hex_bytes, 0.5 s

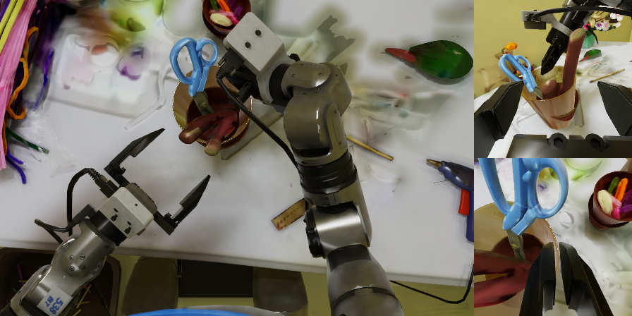R 27 587 200, -59 73 36, 61 11 79, 6. L -41 542 71, 70 5 71, 69 19 -69, 80. Camera 704, 6 99 13, 100 -6 0

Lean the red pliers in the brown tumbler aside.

8057FE7F77FB7EA801C5C84668862E80080080006A
